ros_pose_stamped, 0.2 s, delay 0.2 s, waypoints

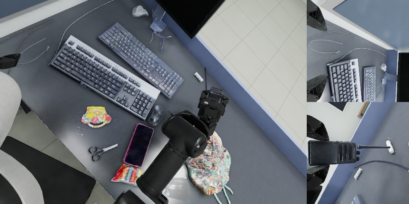R 641 -491 191, 89 -20 -42, 0 91 -42, 51. L 380 229 173, 81 -12 -58, -14 -99 0, 92. Camera 113 -159 848, 46 -15 -88, 39 -85 35
right_pose: {position: {x: 0.6413, y: -0.4910, z: 0.1909}, orientation: {x: -0.111, y: 0.835, z: -0.185, w: 0.506}}
right_gripper: {position: 0.0515}
left_pose: {position: {x: 0.3800, y: 0.2294, z: 0.1731}, orientation: {x: 0.886, y: -0.064, z: 0.459, w: 0.034}}
left_gripper: {position: 0.0924}

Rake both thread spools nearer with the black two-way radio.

right_pose: {position: {x: 0.6667, y: -0.5141, z: 0.1925}, orientation: {x: -0.113, y: 0.835, z: -0.184, w: 0.506}}
right_gripper: {position: 0.0104}
